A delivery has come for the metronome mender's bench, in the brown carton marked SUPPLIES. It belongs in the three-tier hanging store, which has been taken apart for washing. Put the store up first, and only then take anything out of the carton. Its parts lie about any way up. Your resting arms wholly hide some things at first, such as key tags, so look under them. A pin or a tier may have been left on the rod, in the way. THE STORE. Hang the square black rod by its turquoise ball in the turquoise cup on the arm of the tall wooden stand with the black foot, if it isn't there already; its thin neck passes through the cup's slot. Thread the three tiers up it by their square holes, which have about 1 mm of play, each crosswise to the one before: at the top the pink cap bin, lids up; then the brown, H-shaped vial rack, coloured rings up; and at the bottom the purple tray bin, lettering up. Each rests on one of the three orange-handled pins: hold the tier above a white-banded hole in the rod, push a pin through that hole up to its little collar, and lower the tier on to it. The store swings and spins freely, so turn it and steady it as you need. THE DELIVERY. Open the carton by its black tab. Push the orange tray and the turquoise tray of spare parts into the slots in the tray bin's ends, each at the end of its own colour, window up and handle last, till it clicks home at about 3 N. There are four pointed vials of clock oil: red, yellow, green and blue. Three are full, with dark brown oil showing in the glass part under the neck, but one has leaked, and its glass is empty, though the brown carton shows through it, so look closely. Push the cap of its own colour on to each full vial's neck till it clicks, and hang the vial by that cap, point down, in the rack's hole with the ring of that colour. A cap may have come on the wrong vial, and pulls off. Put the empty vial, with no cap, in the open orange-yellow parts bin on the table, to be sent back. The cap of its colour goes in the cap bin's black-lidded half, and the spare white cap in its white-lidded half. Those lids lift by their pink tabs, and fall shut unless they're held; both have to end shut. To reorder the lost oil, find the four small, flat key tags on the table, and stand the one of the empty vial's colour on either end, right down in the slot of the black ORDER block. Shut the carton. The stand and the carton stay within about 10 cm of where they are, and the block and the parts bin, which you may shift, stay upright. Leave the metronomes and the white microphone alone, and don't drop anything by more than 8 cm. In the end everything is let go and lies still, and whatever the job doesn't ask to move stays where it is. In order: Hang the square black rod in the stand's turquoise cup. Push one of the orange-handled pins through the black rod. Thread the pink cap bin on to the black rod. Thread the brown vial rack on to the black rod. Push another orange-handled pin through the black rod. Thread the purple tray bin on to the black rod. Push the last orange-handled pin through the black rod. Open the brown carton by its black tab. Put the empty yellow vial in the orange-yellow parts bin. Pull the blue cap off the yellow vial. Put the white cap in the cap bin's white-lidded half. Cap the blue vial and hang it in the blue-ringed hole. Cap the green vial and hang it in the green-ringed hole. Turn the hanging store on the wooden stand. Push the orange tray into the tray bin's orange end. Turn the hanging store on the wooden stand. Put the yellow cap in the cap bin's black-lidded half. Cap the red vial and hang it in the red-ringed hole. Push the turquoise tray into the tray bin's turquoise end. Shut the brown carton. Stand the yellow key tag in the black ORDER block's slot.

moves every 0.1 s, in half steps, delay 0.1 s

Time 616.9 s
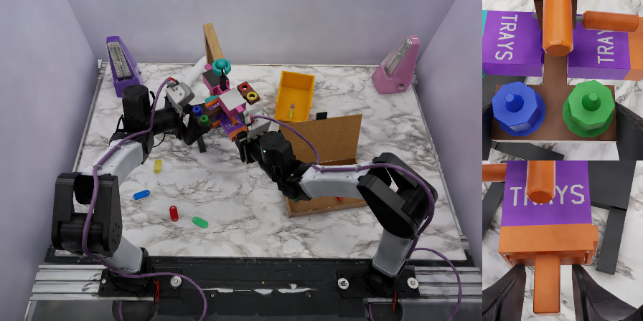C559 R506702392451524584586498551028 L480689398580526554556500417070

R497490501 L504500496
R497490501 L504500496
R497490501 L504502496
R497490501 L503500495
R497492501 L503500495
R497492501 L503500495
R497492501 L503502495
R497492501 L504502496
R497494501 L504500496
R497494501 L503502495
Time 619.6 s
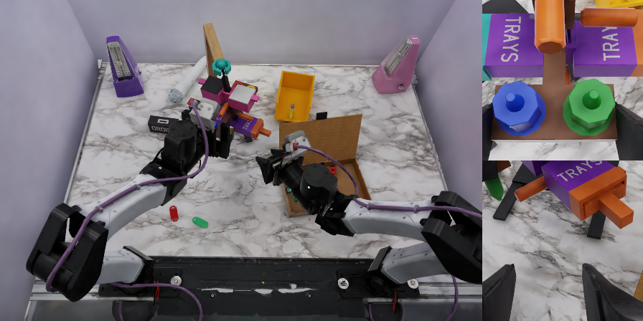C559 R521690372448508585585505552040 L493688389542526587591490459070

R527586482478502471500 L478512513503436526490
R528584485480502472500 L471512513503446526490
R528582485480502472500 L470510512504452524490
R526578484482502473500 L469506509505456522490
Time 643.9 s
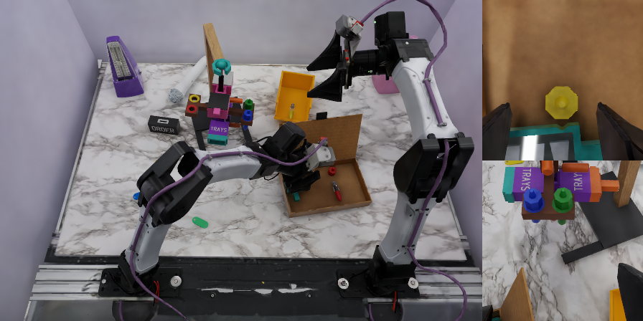C559 R546657404403521509510504599084 L554720367577563509513499401052

L508530497
L511528496
L513532493500506500500
L511532492
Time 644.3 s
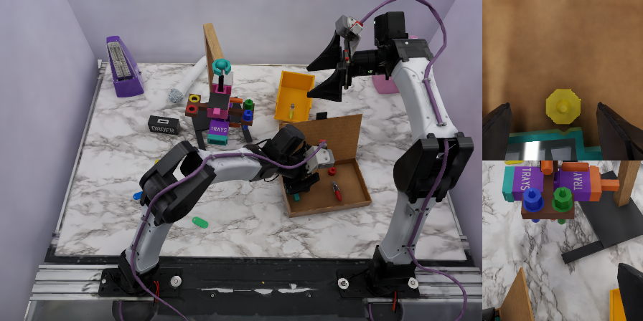C559 R546657404403521509510504599084 L555722367577563509512500401052

L508528493
L506522492
L506516492
L506516492
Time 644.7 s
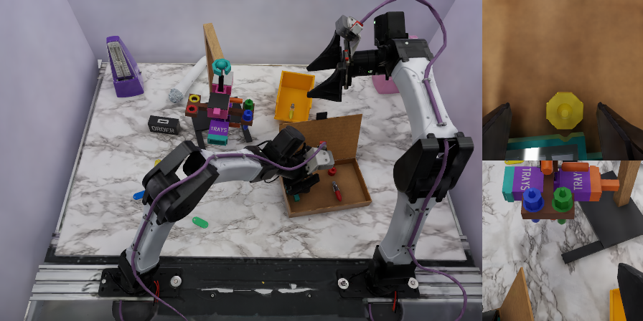C559 R546657404403521509510504599084 L555724367578562509512500401052

L504516493
L504510493
L504502493
L504498496
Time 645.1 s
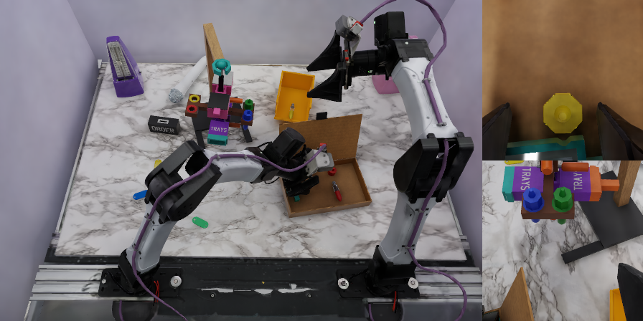C559 R546657404403521509510504599084 L555726367577563508511499401052

L504496497
hold
hold
L501496503
L501496503
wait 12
L499498502500500500460
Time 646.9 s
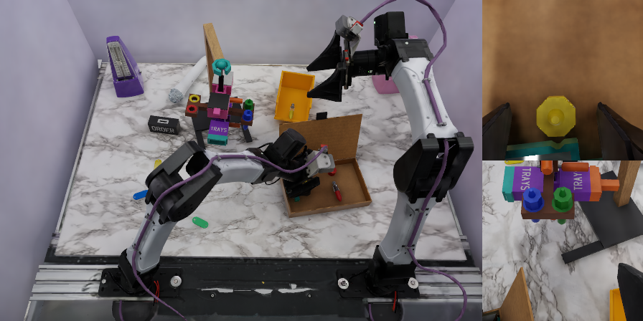C559 R546657404403521509510504599084 L556726366577563507510499400052

L499498502500500500460
L499498502500500500469
L499500502500500500489
L499500502500498500489
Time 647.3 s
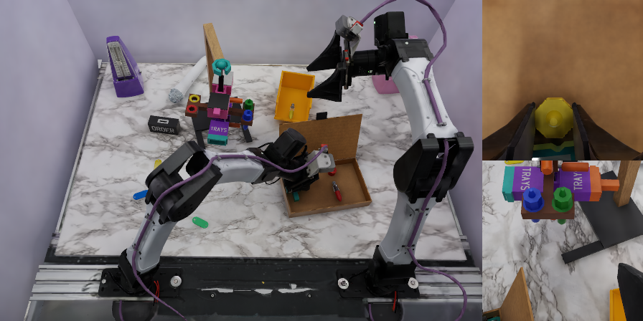C559 R546657404403521509510504599084 L556726366578563507510499400021

L497500501500498500489
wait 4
L501456503
L503410504501500498490
L502376505501498498490
L499348506504496496490
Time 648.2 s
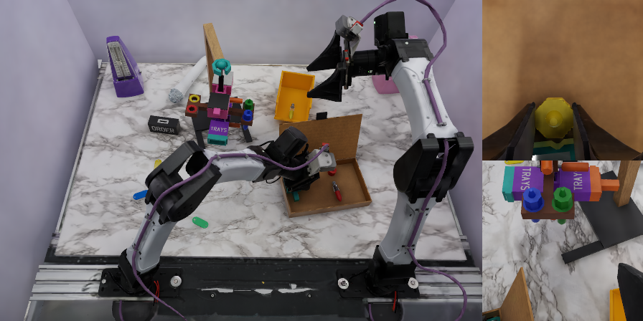C559 R546657404403521509510504599084 L556723367577564507510499400021

L472366506504482496490
L445404506504468497490
L417442510500454500490
L403464512500446500490
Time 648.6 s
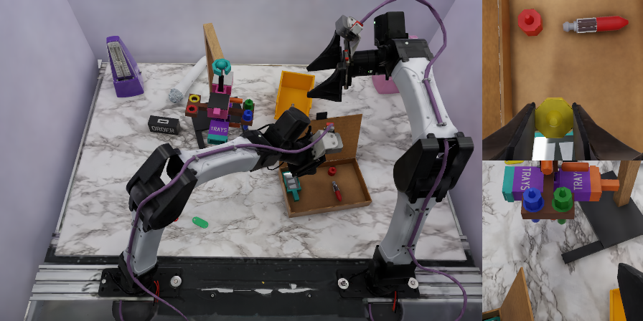C559 R546657404403521509510504599084 L555703368579559514516503401021

L427480517500456500490
L430470528503452495490
L432458533507448490490
L440470526506458492490
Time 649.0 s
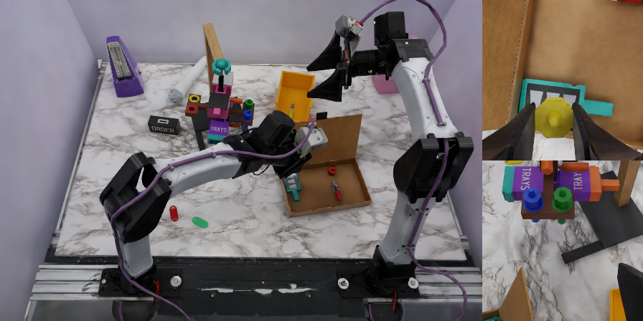C559 R546657404403521509510504599084 L544700368574560529535502406021

L432456529509454491490
L430448532511450487490
L440466526507458490490
L429468525505454494490
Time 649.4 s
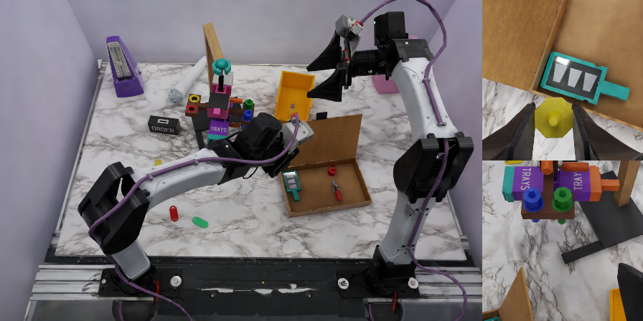C559 R546657404403521509510504599084 L535695369569557544551503414021

L420470525504450496490
L429484521504456497490
L419478520504452497490
L413474522506448496490
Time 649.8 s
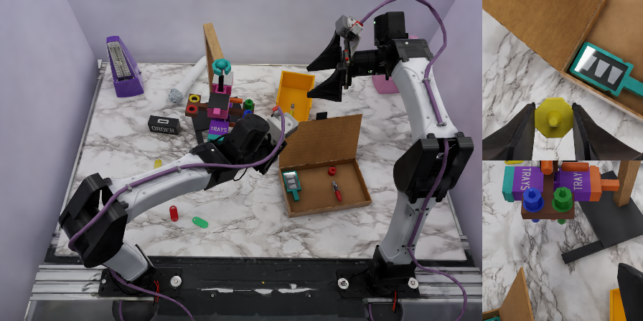C559 R546657404403521509510504599084 L527689371562554557566503425021

L399472523506440496490
L388468523506436496490
L413478522504448497490
L411480521504448497490
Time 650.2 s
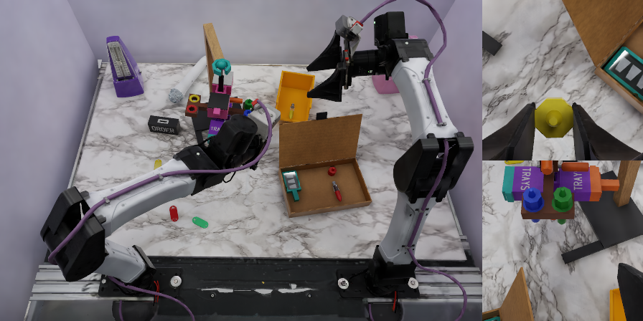C559 R546657404403521509510504599084 L516682373550549572581503441021

L407482521504446497490
L397468523504440496490
L390448523509434491490
L405460520507444495490
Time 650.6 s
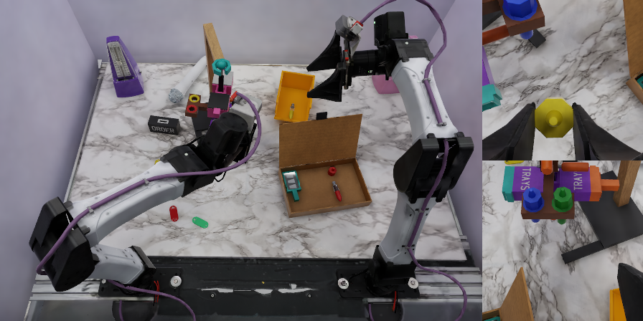C559 R546657404403521509510504599084 L506677376535545582592501460021

L427472517505454498490
L445484515503466499490
L454490513502472501490
L456490512503474499490
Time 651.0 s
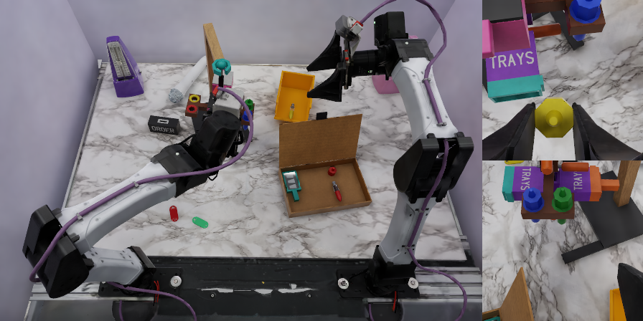C559 R546657404403521509510504599084 L498674378521544588597500477021

L459488511504476500490
L463486511504478500490
L469486509504482500490
L474486507504484500490
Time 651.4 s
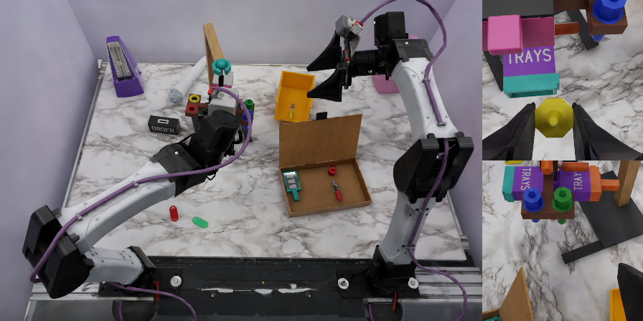C559 R546657404403521509510504599084 L495675378515544589598501483021

L477484506504488500490
L479484505504488500490
L481484506504490500490
L484486505504490500490
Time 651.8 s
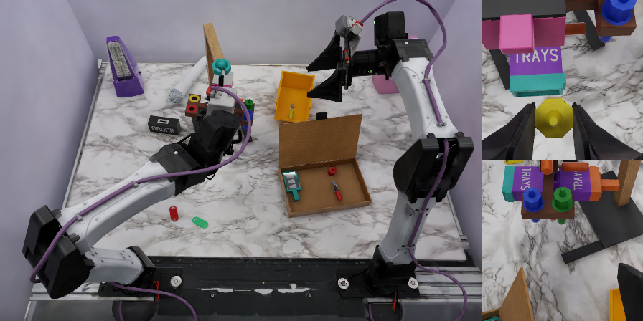C559 R546657404403521509510504599084 L494674379513544589599501485021

L489490504503494499490
L493496501
hold
hold
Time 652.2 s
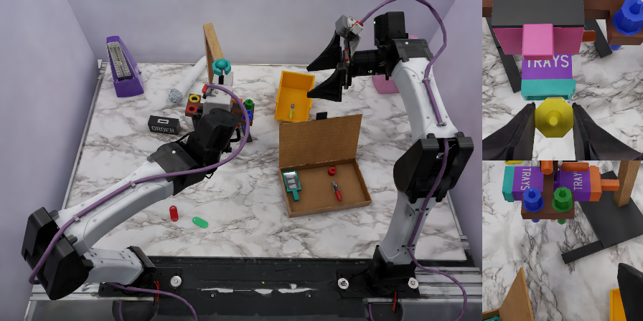C559 R546657404403521509510504599084 L492672379510542590599501489021

hold
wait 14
L497502510496500503490
L491502518494498508490
L490500520494498508490
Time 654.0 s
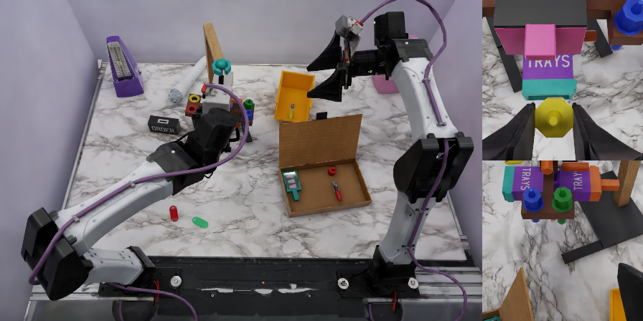C559 R546657404403521509510504599084 L491672380510542590599501489021

L497502523495498506490
L503506521495502506490
L503508521496502507490
L505504522497502505490
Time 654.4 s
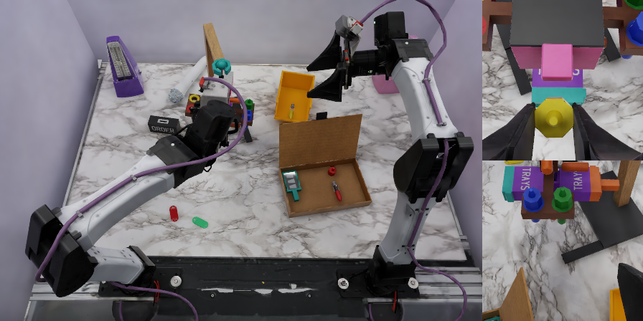C559 R546657404403521509510504599084 L490672383507544589600502491021

L507502521
L508500524
L509500522
L509498518
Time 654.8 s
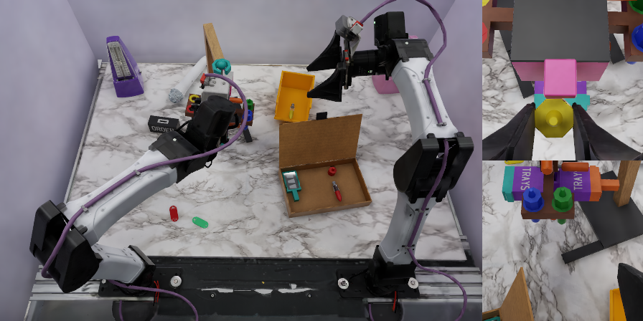C559 R546657404403521509510504599084 L490673385507546589600503491021

L509496513
L510492512
L508492511
L508492511
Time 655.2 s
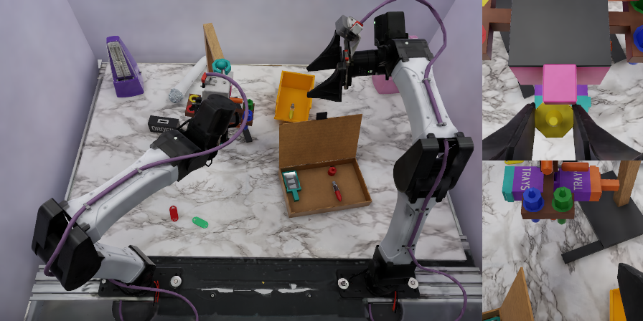C559 R546657404403521509510504599084 L490674385507547588600503491021

L507494508
L505496507
L503496504
L503496504
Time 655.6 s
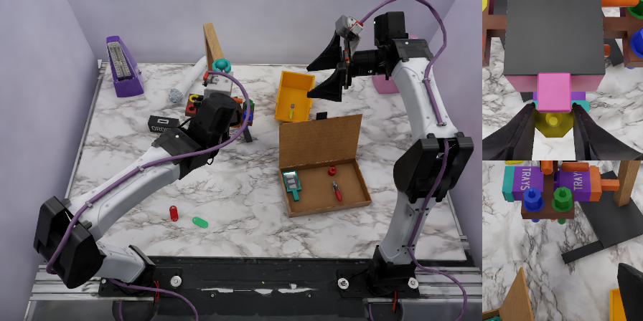C559 R546657404403521509510504599084 L491673386507546588599504490022

hold
hold
hold
hold
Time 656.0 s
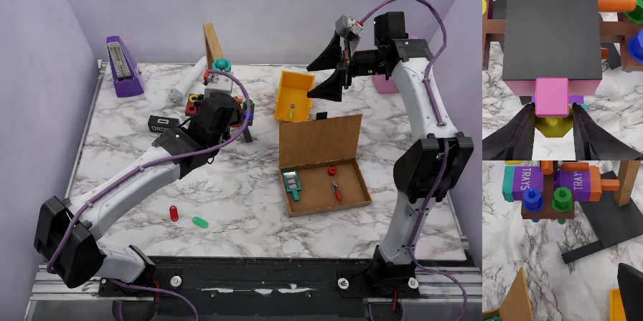C559 R546657404403521509510504599084 L491673387507545589599504490022

L496492498496500503490
L495484497496500504490
L496472500495500506490
L494470499495500506490
L494470499493500505490
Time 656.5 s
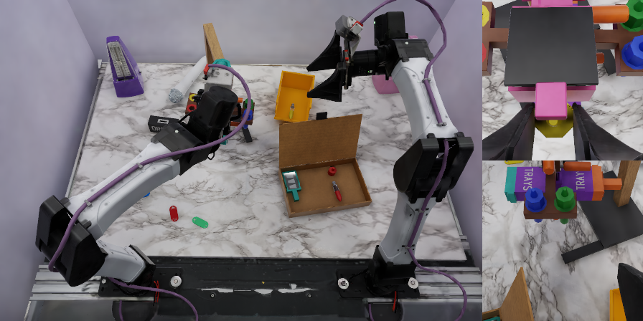C559 R546657404403521509510504599084 L492668388508545589599503490022

L491472500493500505490
L493480505493500505490
L495488511495500506490
L497502519495500506490
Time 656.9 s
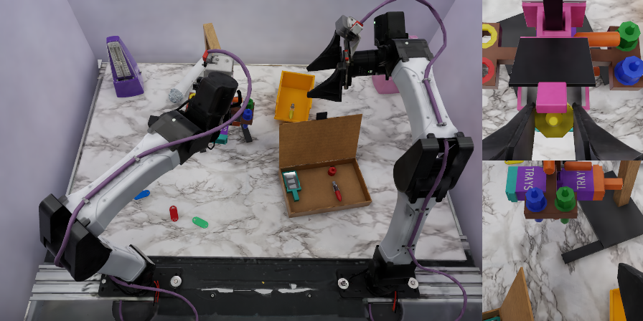C559 R546657404403521509510504599084 L492661390508544590600502490022

L501510525496500504490
L501510525
L501514516
L501516507496502503490
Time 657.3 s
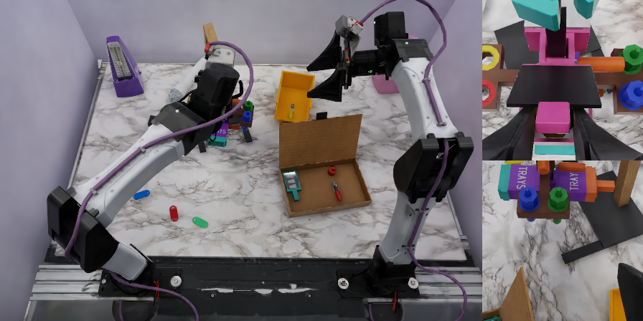C559 R546657404403521509510504599084 L492661394506545589600504491022

L499518502
L499522502
L499528502496502503490
L497536501494502504490
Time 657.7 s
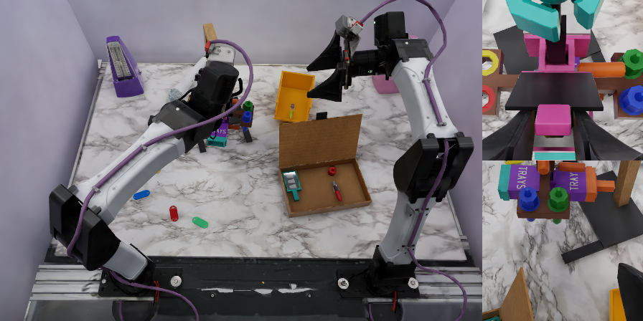C559 R546657404403521509510504599084 L492661395507545589600503491022

L498538499496502504490
L500536500497500501490
L501530498
L499524497
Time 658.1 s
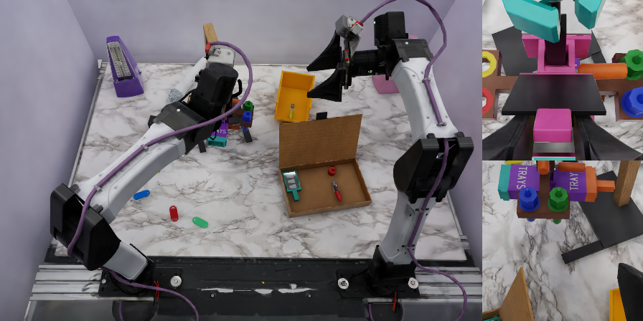C559 R546657404403521509510504599084 L492663396507545589599503490022

L500520496
L498522495
L498524495
L496520494
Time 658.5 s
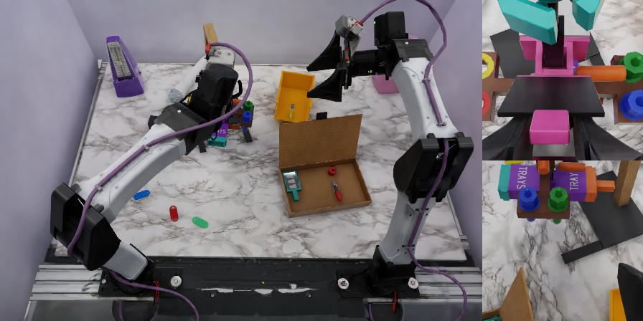C559 R546657404403521509510504599084 L492664396507545589599503490022

L498508495
hold
hold
hold
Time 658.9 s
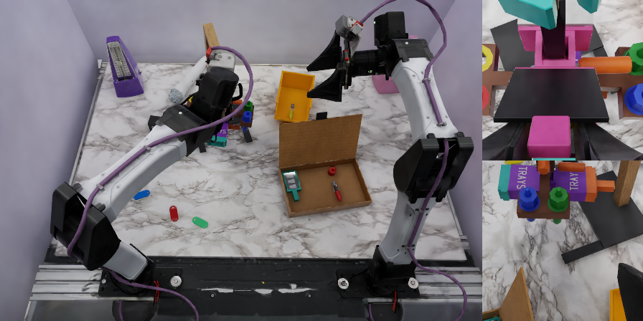C559 R546657404403521509510504599084 L492666396507546589599504490022

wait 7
R514514485494512490470 L498498499500500500514
R527528469488526483470 L500498500500500500508
R541538453483538476479 L500500500500500500506
R546522449488546474500
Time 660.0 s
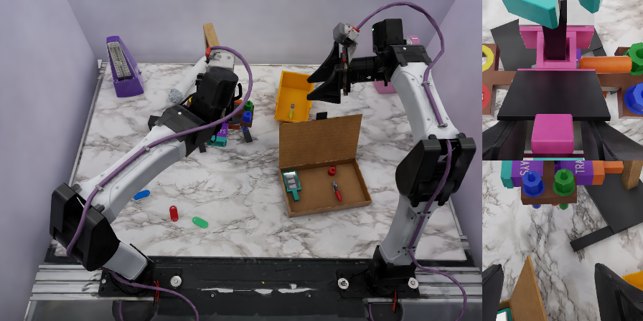C559 R547663401404527512515512598055 L492666396507546589599504490030

R551508461495548473500
R553518470495552475500
R546536474490550475500 L501482489500498500500
R541550476487548473500 L503464477503496499500
